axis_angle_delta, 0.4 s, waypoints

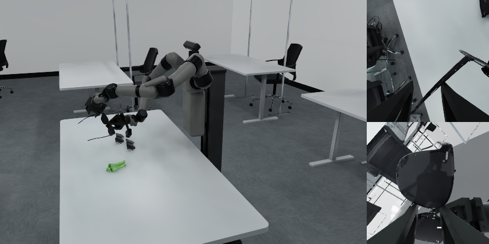R 537 -19 194, 88 47 3, -34 58 74, 28. L 620 -33 258, 24 -56 -79, -83 30 -47, 36. Base. Camera 681 1758 840, -30 -89 -34, -95 32 0

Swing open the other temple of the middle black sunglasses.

right position: -0.1 0.1 -0.1; rotation: -0.33 0.47 0.82 0.4; gripper: 2.4
left position: -1.1 0.5 0.9; rotation: -0.87 0.47 -0.10 1.3; gripper: 3.0
base: 0.0 0.0 0.0
